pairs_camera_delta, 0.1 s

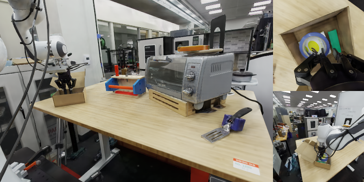R -450 9 939, 7 96 28, -99 5 11, 29. Camera 299, -7 -96 -28

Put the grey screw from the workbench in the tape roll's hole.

position x=+22 y=-76 z=-21 rotation rx=+3.3 ry=+2.3 rz=-0.4 grip=-1
